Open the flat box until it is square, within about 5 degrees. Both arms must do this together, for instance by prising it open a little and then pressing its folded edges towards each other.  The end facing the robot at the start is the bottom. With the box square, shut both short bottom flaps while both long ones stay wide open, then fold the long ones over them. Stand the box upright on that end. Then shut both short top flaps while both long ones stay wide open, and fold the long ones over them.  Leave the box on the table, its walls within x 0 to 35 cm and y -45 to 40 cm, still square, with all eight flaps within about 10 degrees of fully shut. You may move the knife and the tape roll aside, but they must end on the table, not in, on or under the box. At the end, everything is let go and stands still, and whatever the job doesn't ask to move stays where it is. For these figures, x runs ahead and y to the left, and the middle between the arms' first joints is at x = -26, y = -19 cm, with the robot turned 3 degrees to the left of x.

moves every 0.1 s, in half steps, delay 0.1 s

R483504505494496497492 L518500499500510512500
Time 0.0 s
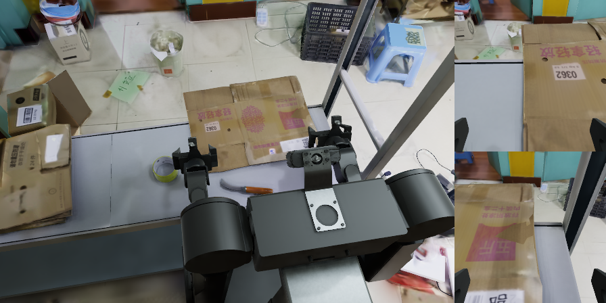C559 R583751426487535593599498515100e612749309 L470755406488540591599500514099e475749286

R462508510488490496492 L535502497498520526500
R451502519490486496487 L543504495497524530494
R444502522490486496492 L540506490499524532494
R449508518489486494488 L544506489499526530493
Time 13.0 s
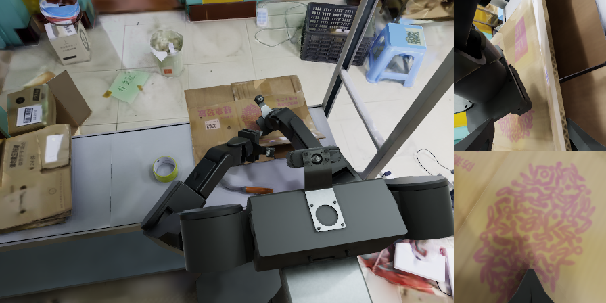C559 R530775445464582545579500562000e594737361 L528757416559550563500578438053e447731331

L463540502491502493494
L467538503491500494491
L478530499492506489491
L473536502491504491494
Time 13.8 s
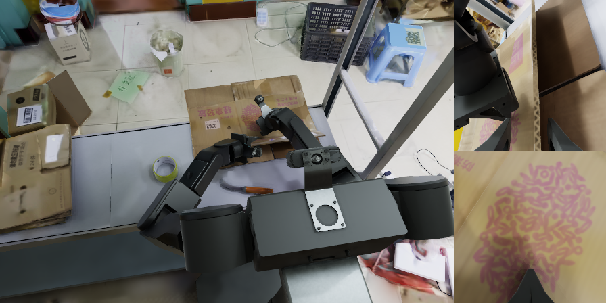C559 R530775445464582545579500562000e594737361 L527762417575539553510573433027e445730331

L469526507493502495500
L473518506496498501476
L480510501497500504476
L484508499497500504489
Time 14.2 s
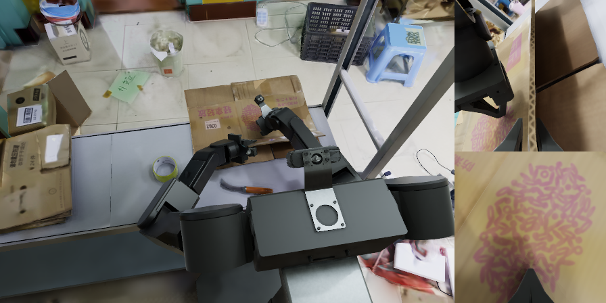C559 R530775445464582545579500562000e594737361 L525765418578536550512571430006e445729332

L481504503
L481504503
L483504503
L486506502
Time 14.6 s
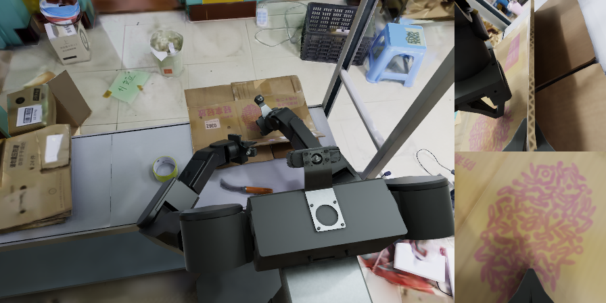C559 R530775445464582545579500562000e594737361 L525765417578537550511570430002e445729332

L488504502
L490504500
L492504501
L494504501
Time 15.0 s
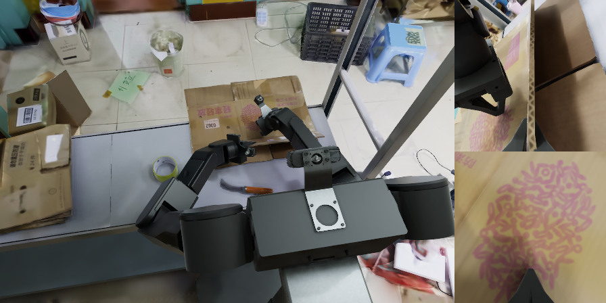C559 R530775445464582545578500562000e594737361 L524765417578537550511570430002e444729332

L494504501
L494504501
L494504501
L496504499
L496504499
L496504499
L496504499
L498502500
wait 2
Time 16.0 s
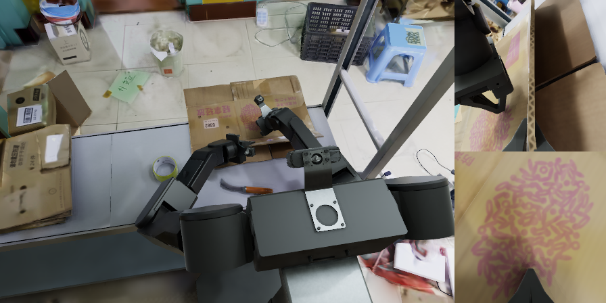C559 R530775445464582545578500562000e594737360 L523765418578538550511571430002e444728332

R489484517513502510500
R477470531524502518500
R498456502513500510500
R518448473 L504502499
R521428469507498505500 L504502499
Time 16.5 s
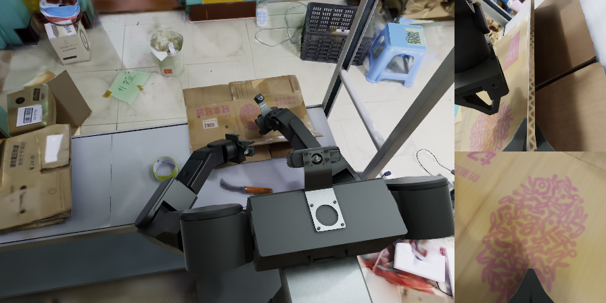C559 R528772445460577550578501562000e595738359 L523765418577538551511571430002e444728332

R534418479510500504500 L504502499
R538416478510502504500 L504502499
R530420474509502506500 L504502499
R527426468510502504500 L503498496492502497498
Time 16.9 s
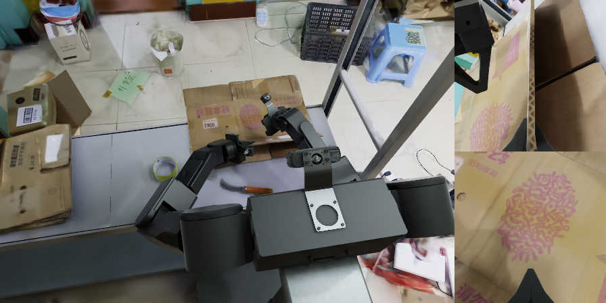C559 R533761438460577550578501562000e599741353 L523765418578538551511571430002e444728332

R530426462510502504500 L501494496486502498498
R528430462509500506500 L501496494484502498498
R520444452513502508500 L501492494486502498498
R511458443515506508500 L501492492484502498498
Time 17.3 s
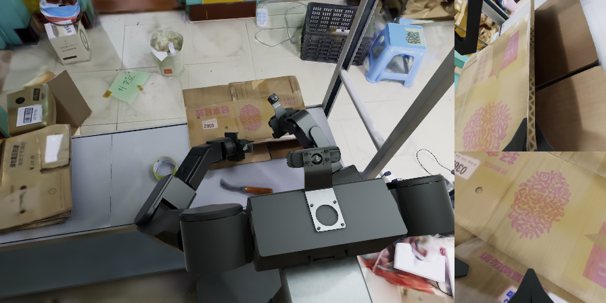C559 R537752429458575552579501562000e602744345 L522764418578541547512564424002e444727333

R506472434513504506500 L501492492484502498498
R494474432513502508500e512516437 L501492492486504498498
R492472434517504509500 L501492492484504498498
R485478429515500506500 L503492492484504498498
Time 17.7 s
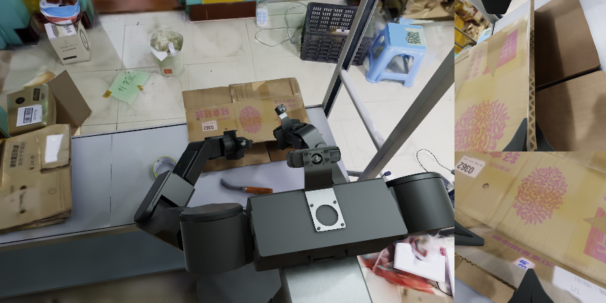C559 R539750417459570559582501557000e605747332 L521763417580545540512553416002e443726335

R483486425513502508500 L503492494486504498498
R481482428517502511500 L505492495486502498498
R475482425512500512500 L505490495486502498498
R465502442510502512500 L507490493485504496498
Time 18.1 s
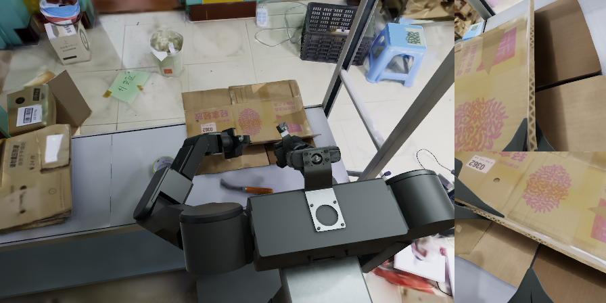C559 R538751403459564565584498555000e606750317 L520763416581548534512543410002e443725337

R452514458514504512500 L511490494485504496498
R449528464509502509500 L513490496486504498498
R446548471503500507500 L512488498486504498498
R449554488505502505500 L513490496486504496498
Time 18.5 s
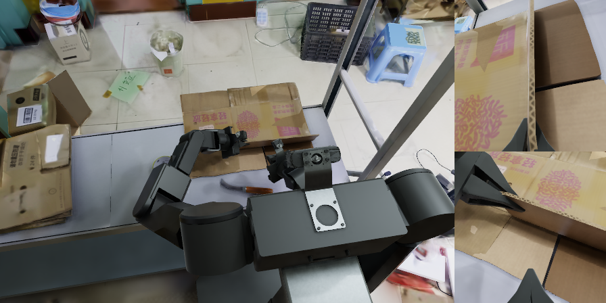C559 R531755395457554572585499552000e602750305 L518762414581552527512531406002e442723338

R445556489503502505500 L517490497486504496498
R462552512e487504528 L519490497492504497498
R475544541e499504559 L522492499
R486530567 L522490499
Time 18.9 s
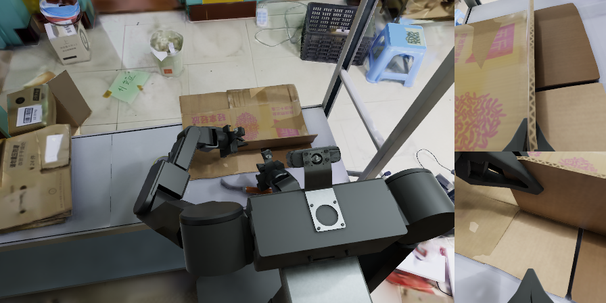C559 R523766394457553573587502550000e598750304 L516762414582553522511523403002e443722340

R499520571506500499500 L522490499
R502518549 L522490499
R506520539 L522490499
R504510541e509498544 L522490499
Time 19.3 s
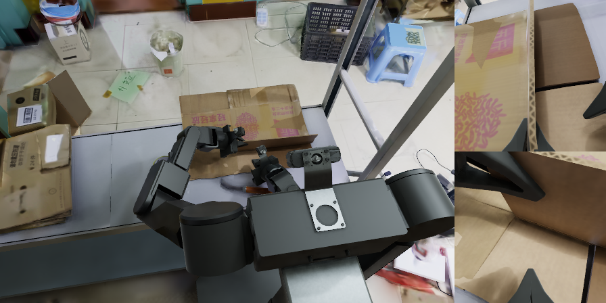C559 R521772402456552573586501551000e597751313 L517762414582553522511523403002e443723340

R504506539e511498546 L518490499
R505500531507498497500 L510492500
R498502516 L506494499
R496504512 L504496501
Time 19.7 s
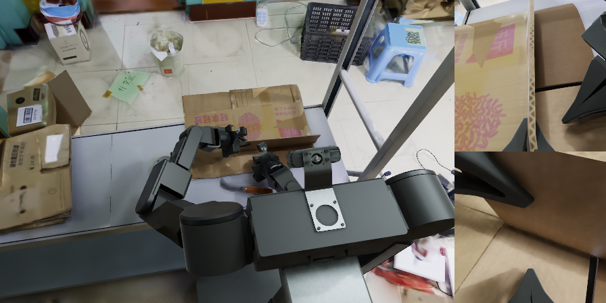C559 R522775407457552574587501550000e598751317 L519761414582552521511523403002e444723340

R500502514 L504496499
R500502514 L504494501
R500506514 L504494501
R500512514e510496526 L504494501
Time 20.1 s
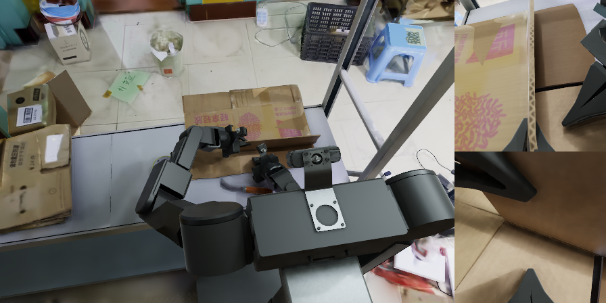C559 R522776407456551574586501550000e598751317 L519762414582552521511523403002e444723340

R500510512e510496526 L504496501
R502510510501496494500 L502496500
R505510509 L502496500
R505510509 L504496501
